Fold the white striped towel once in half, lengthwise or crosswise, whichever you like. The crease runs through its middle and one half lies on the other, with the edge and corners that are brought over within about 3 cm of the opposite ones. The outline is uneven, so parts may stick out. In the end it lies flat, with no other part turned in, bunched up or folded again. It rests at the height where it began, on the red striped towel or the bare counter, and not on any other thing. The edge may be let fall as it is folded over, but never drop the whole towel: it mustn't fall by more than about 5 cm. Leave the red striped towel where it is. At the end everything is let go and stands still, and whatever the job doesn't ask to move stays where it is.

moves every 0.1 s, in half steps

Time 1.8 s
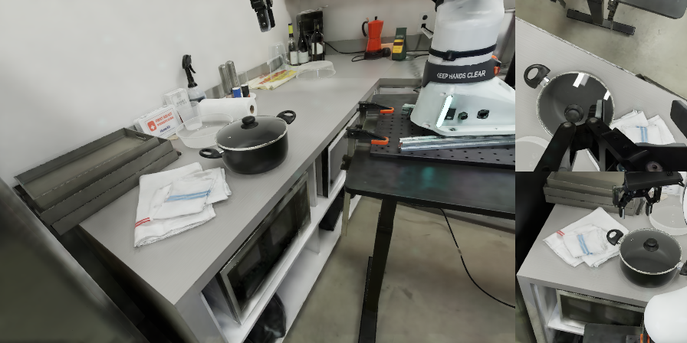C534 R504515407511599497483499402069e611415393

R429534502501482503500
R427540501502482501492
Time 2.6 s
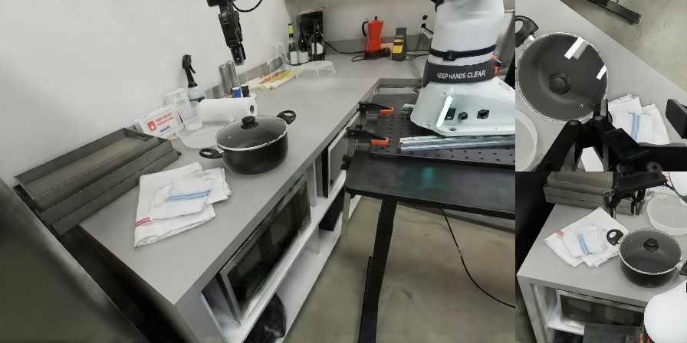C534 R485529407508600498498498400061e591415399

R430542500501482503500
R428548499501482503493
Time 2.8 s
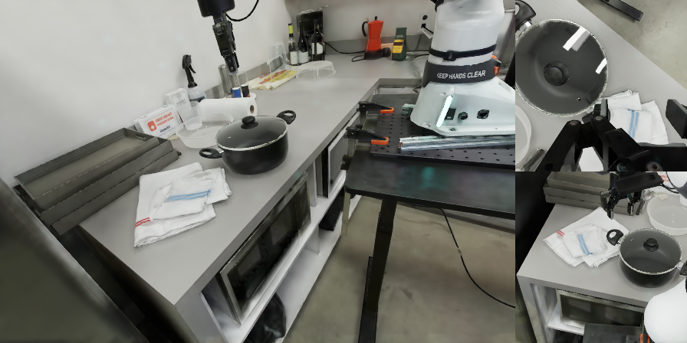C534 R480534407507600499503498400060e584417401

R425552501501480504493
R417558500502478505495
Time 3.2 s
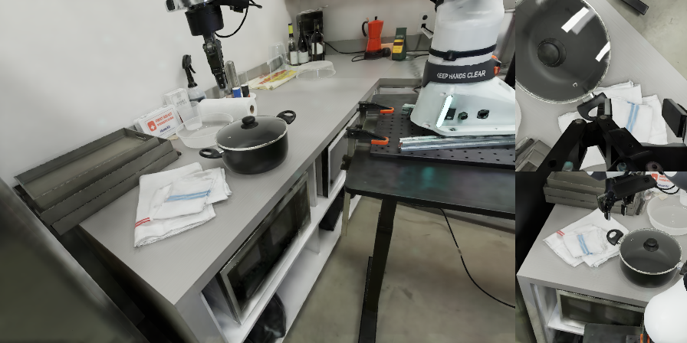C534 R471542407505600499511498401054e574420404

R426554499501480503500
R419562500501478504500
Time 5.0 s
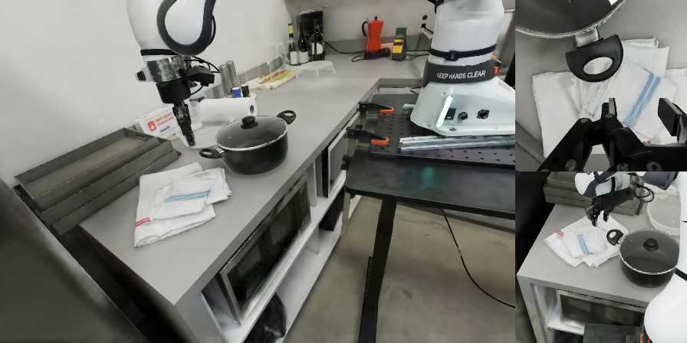C534 R441574405500600498530498405046e542446411

R469518508
R472518507
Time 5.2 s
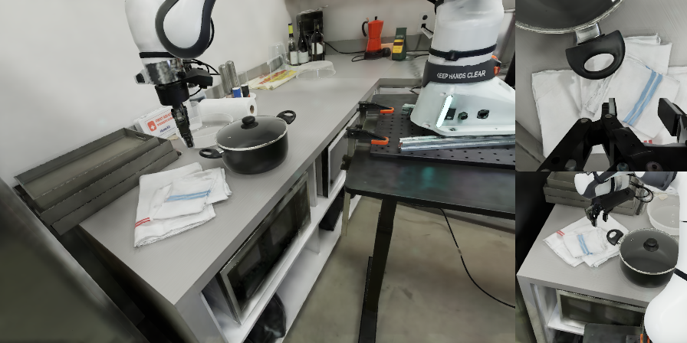C534 R439575405500600498530498405046e541447412

R474518508
R478514507
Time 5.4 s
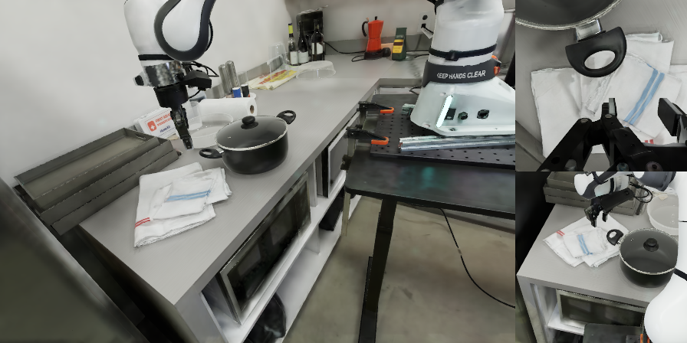C534 R438576405500600498530498405046e540448412

R482510508
R485506507
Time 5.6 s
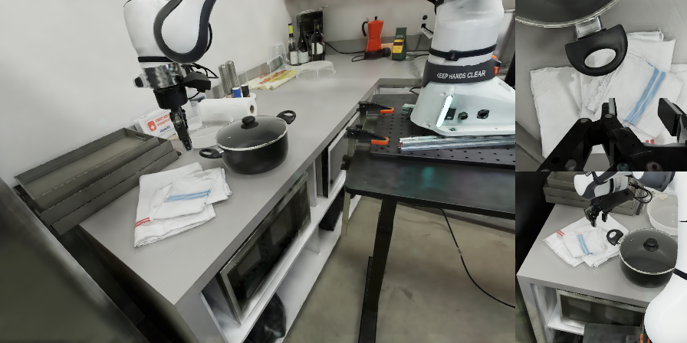C534 R438577405500600498530498405046e539449412

R488502509
R492502505
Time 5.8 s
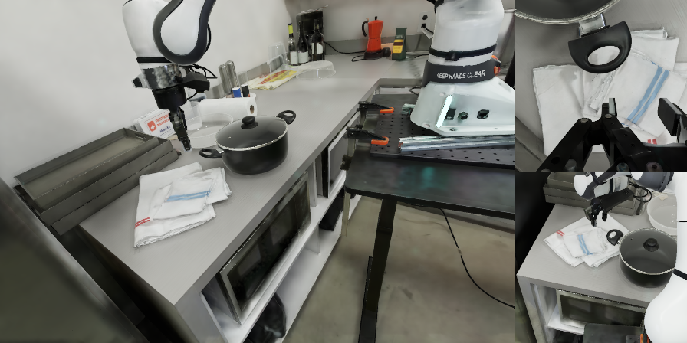C534 R436577405499600499531499405046e539449411

R497502503
R499500502
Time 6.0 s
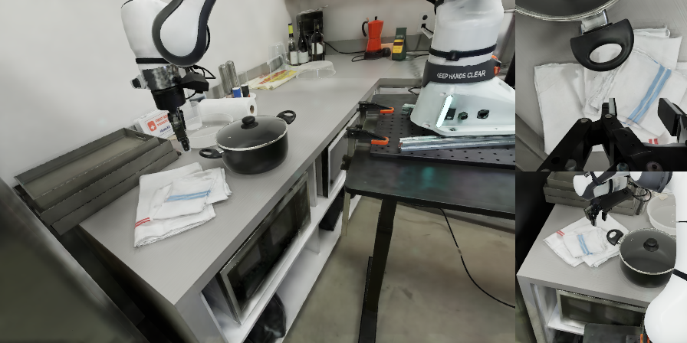C534 R436577405499600500531500405046e538450411

hold
hold
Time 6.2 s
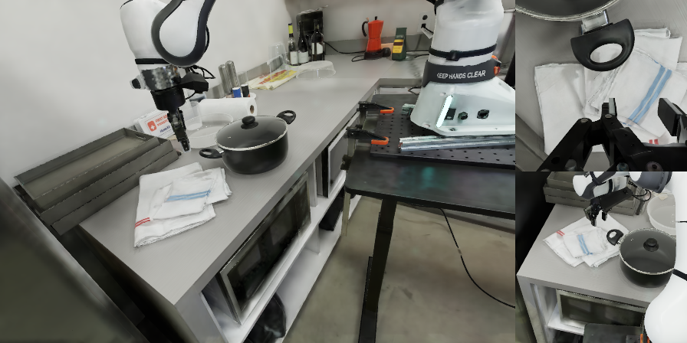C534 R436577406499600500532500405046e538450411

hold
hold
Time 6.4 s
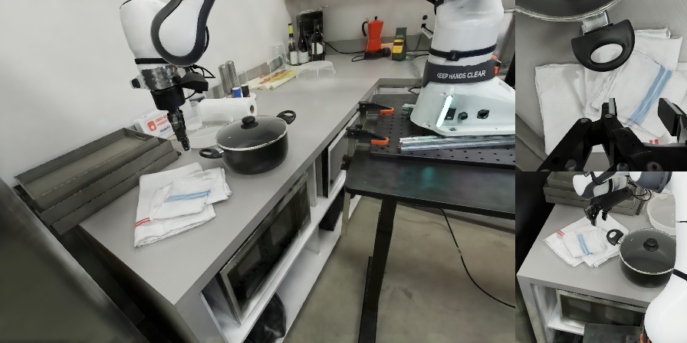C534 R436577406500600500532500405046e538450411

hold
R490522516
R476544532500498500500
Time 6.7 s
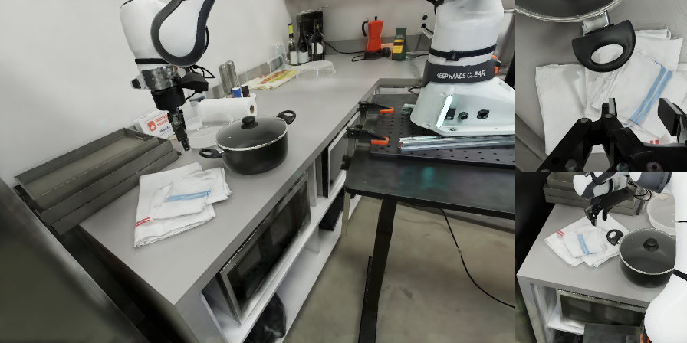C534 R436577406500600500531500405046e538450411

R469554538
R462570541
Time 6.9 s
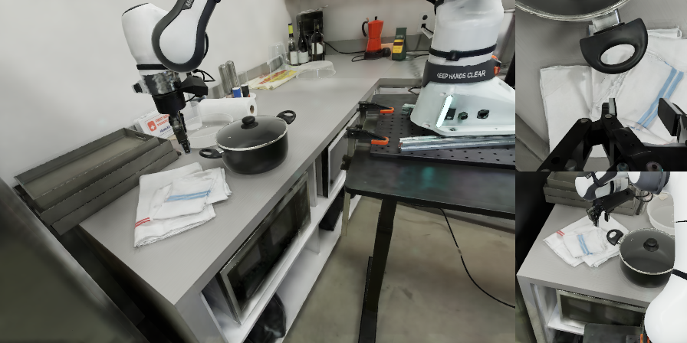C534 R435580409500600501531501405046e537453411

R456578544498494499500
R456572539497494501500
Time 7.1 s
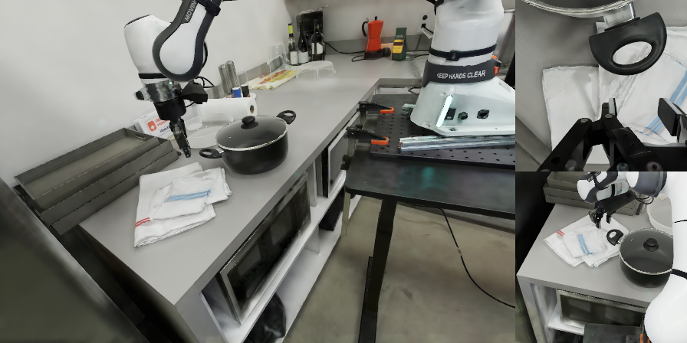C534 R432587412501600502531501405046e533459412

R457578536496492501500
R460582534496492501500
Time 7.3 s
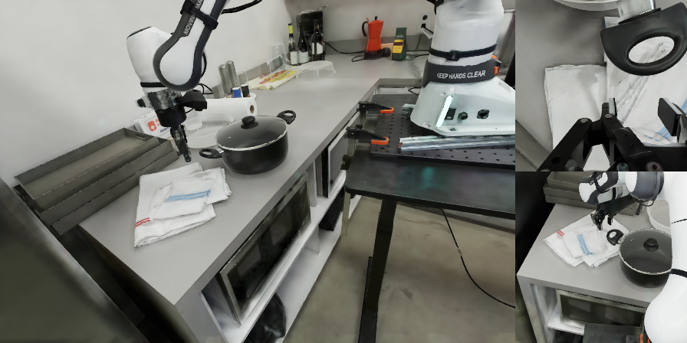C534 R430592415501600501532501405046e531464413

R464576529496494501500
R468580524497496501500
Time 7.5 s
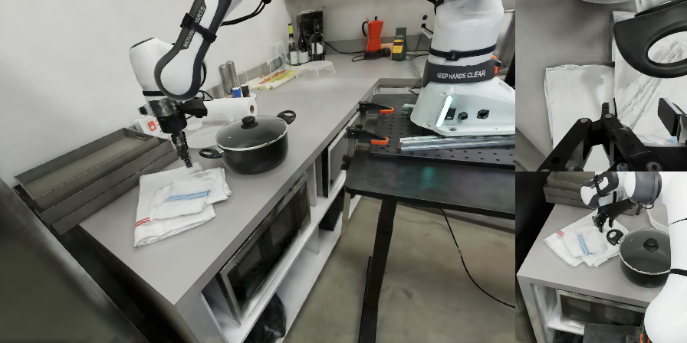C534 R428598417501600501533501406046e529470414

R472584520
R476574515
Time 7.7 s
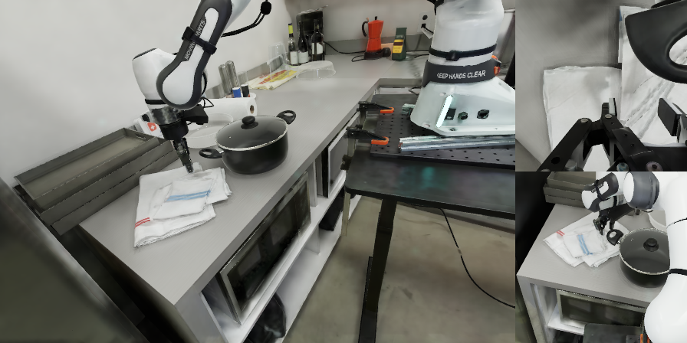C534 R427604418502600501533500406046e527475415

R479564511
R480540508497496503460
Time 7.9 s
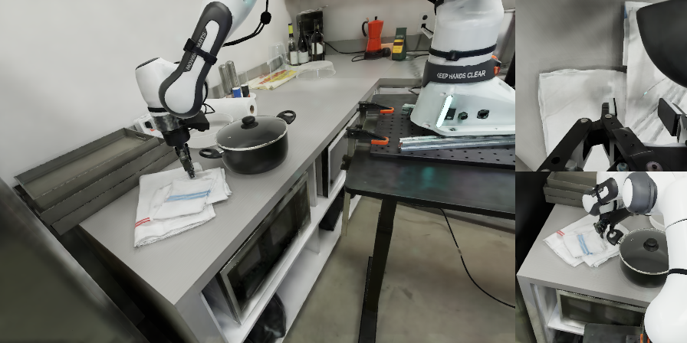C534 R427608419502600501533500406046e527479415

R483520505496496505460
R484506503498496506460
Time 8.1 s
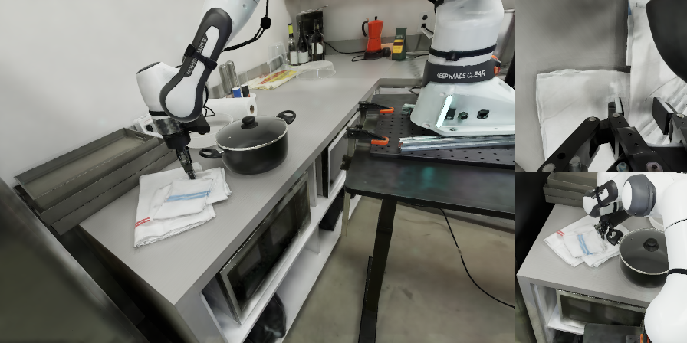C534 R426610419502600501534500406029e526482415

R489500502499496504466
R489500502499498504475
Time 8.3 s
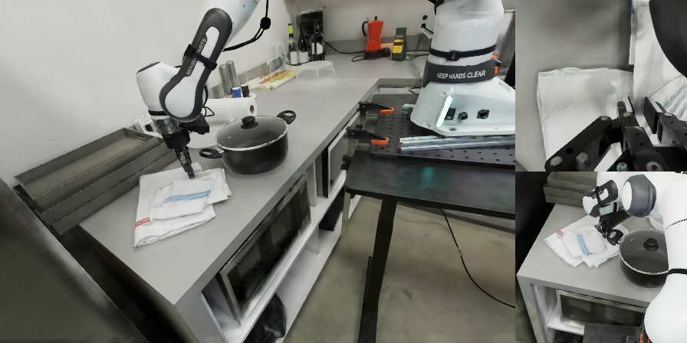C534 R426610419502600501534500406012e526482415

R491500501497498503484
R494502500497498503491
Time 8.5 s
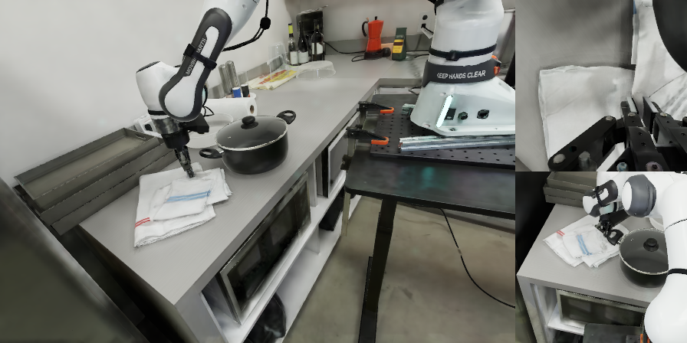C534 R425610419501600501534501406009e526482415

R496504501497498503491
R496504499497500503491
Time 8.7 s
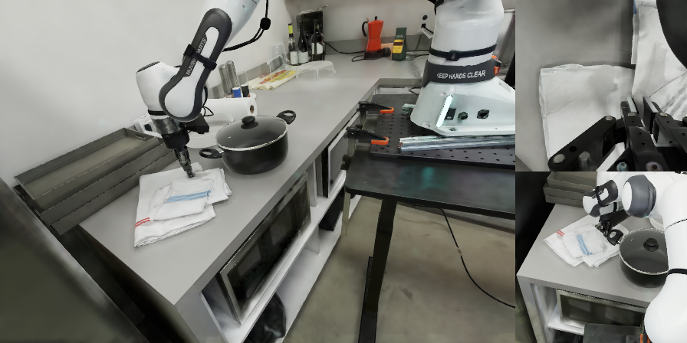C534 R425610420501600501535501406009e526482415

hold
hold
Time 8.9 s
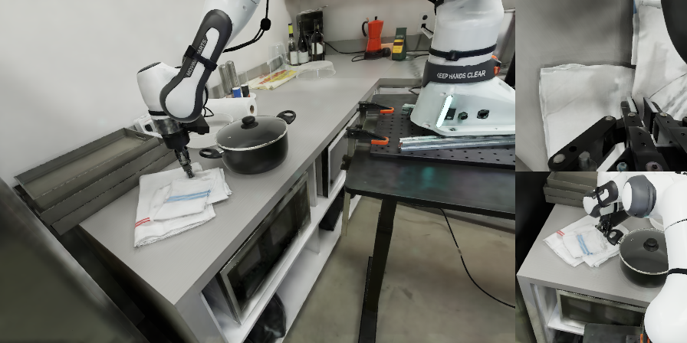C534 R425611420500600501535501406009e526482415

hold
R499498496
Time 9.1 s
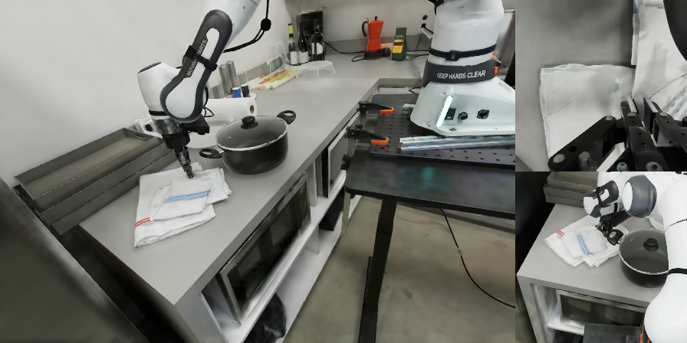C534 R425611420500600501535500406009e526483415

R501476492
R505454487
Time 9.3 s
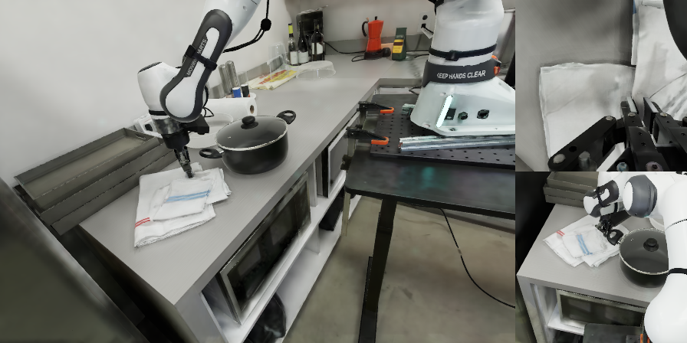C534 R425610420500600500535500406009e526483416

R514430467
R526412446
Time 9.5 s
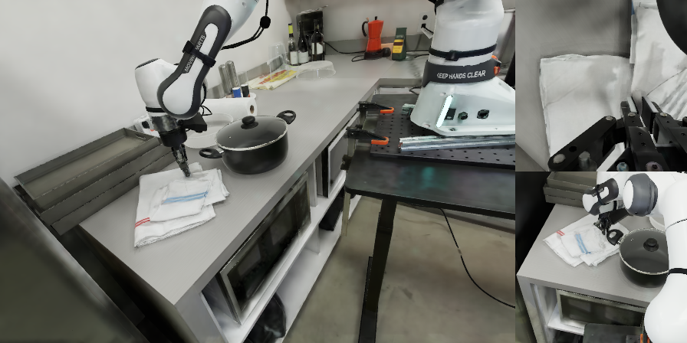C534 R423607418498600499535500406009e526480415

R544420425
R557434412502502494491
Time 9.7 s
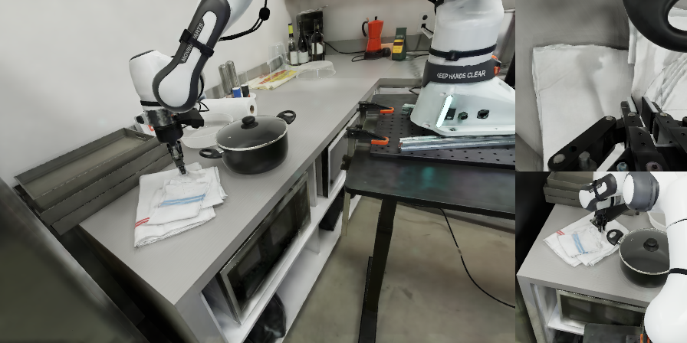C534 R423601412498600498536499407009e527476414

R561452420505504493491
R563446421504504495491
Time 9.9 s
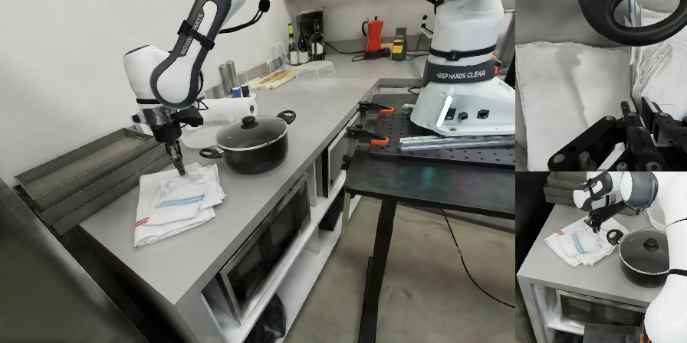C534 R425599407499600498537499407009e528472412

R562432423504504495491
R557404438503506497491
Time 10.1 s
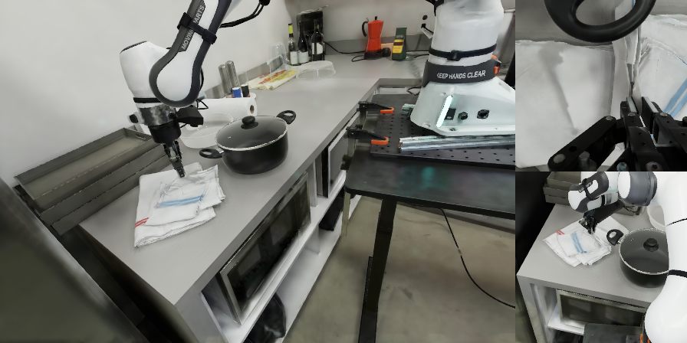C534 R427597401499600498537498407009e529469410

R551380453505506498491
R547400475505506498491
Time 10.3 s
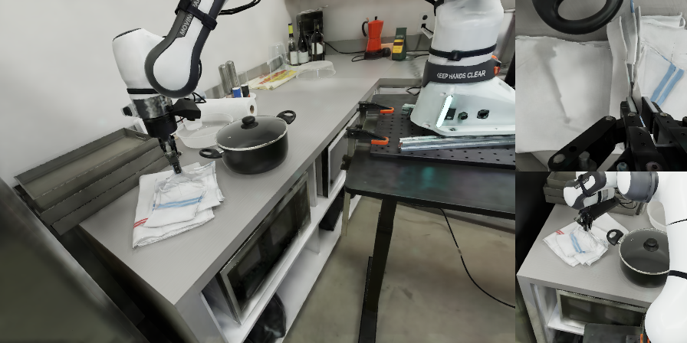C534 R428588395497600498537499407009e531462408

R546432491504506495491
R547464500503506492491
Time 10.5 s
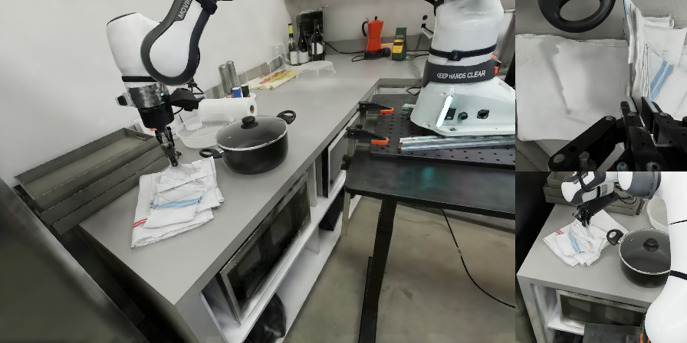C534 R428583394497600498537500407009e533458407

R542486502503506492491
R537494503503506492491
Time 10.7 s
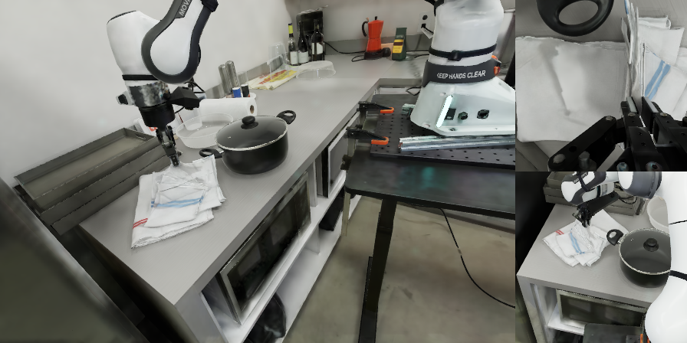C534 R430583394497600498537499407009e533457407

R535492504503506492491
R528488506504506495491
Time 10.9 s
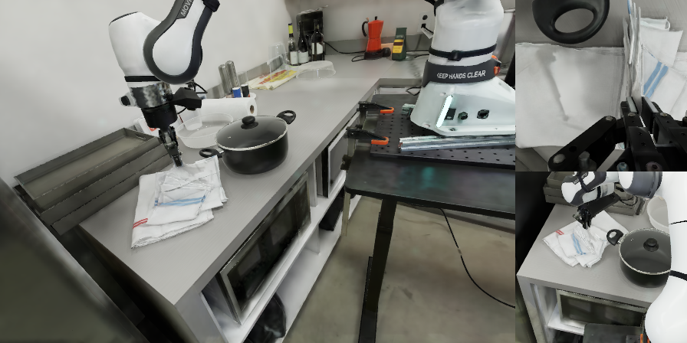C534 R432583394499600498536499407009e534457407

R519486505503504497491
R512488502
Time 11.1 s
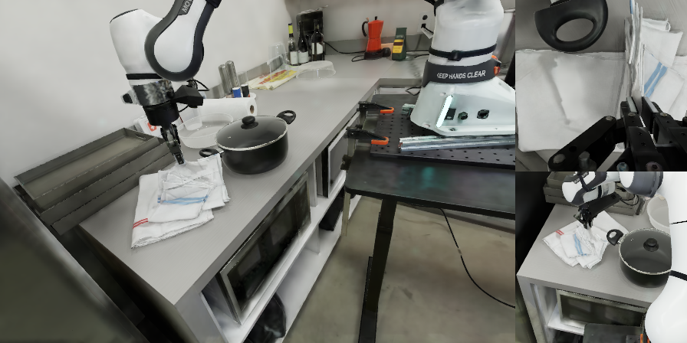C534 R433582395500600499535499406009e535455407

R504494499
hold
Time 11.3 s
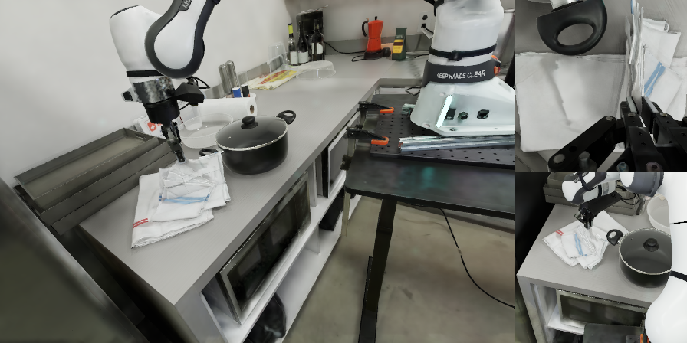C534 R434581395500600500534500406009e535454407

R497504497
R496506499
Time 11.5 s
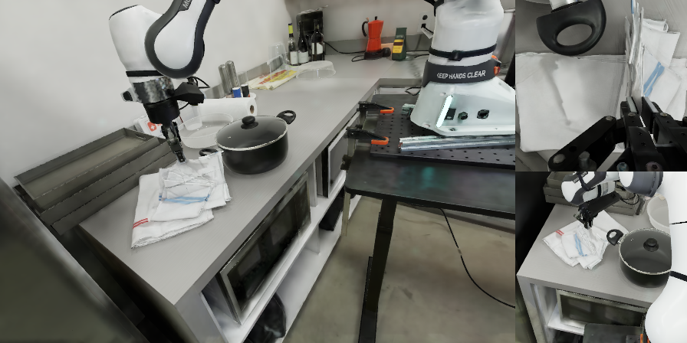C534 R434581395500600500535500406009e535454406

R496506501
R494504500
R494504500
R494504500
R494504500
R494504500
R504510472
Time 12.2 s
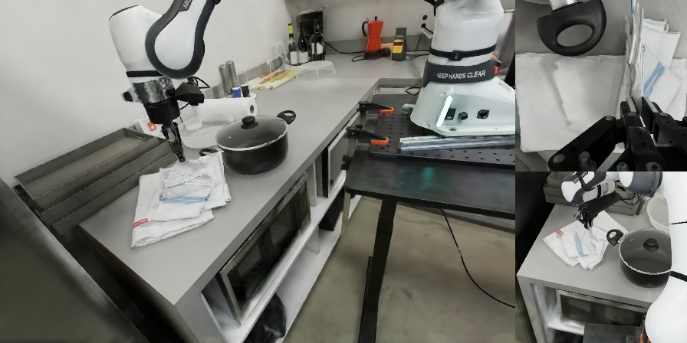C534 R434581395500600500535500406009e535454406

R514514443
R515514440
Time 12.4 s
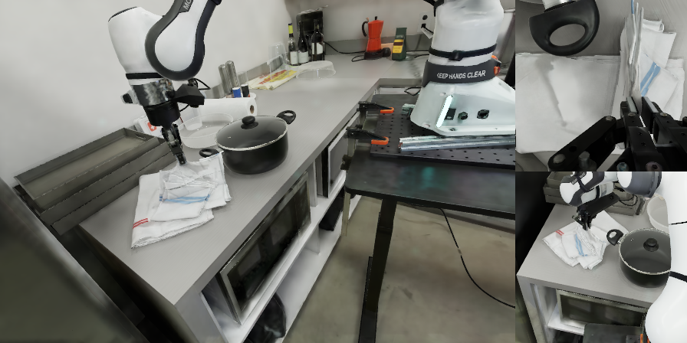C534 R435582393501600500535500406009e535454406

R520526428
R522536427
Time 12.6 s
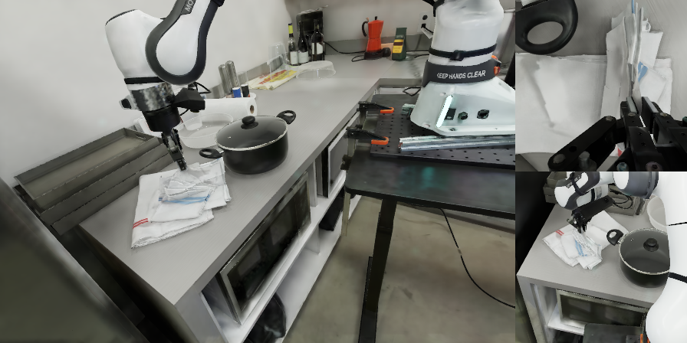C534 R437583386501600500535499406009e535454403

R518534445
R518548449
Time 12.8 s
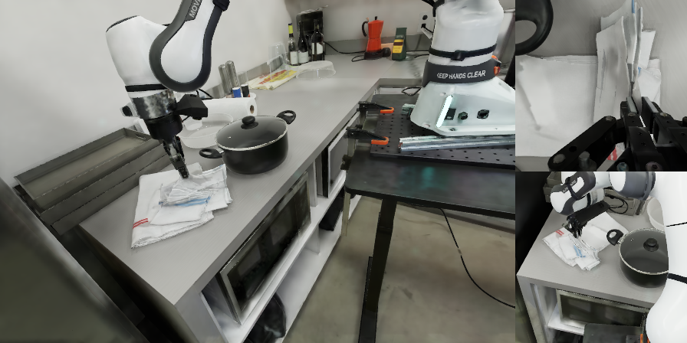C534 R438586381502600499535499406009e534455401

R514560454
R510552467
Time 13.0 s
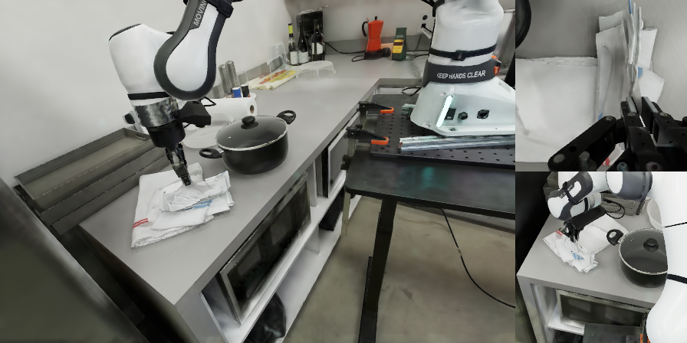C534 R440590377502600499534498406009e533456400

R509562469
R506568472
